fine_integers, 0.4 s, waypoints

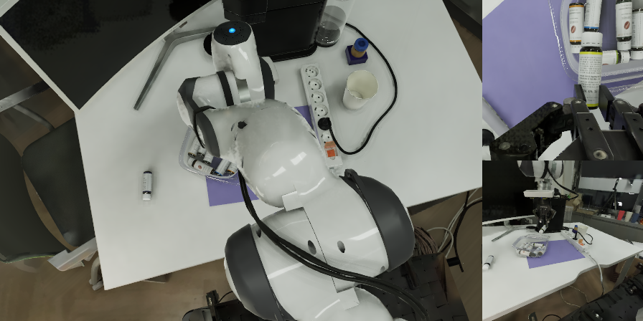R 581 62 151, -11 -3 -99, 65 75 -10, 21. Camera 182 156 1163, 28 -6 -96, -22 -97 0
58081,6181,15078,-10633,-28523,1069,2119

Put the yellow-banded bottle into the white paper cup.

59976,-9753,21416,-14524,-31094,4482,0
